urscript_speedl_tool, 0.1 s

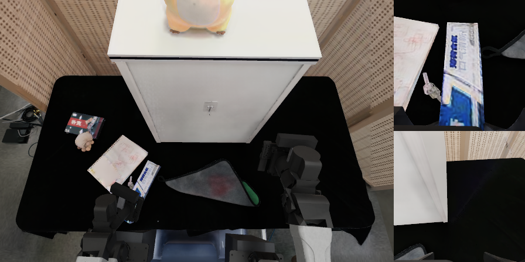R 256 671 172, 7 64 76, 100 -1 -8, 73. L -233 881 42, 26 76 60, 92 0 -40, 52. Camera 901, 1 93 37, 100 -1 0

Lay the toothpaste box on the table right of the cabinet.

speedl(in_tool([-0.038, -0.093, -0.018, -0.05, -0.17, 0.06]), a=5) # right
rq_move(4) # right
speedl(in_tool([0.073, 0.011, -0.072, 0.02, 0.03, -0.01]), a=5) # left
rq_move(217) # left
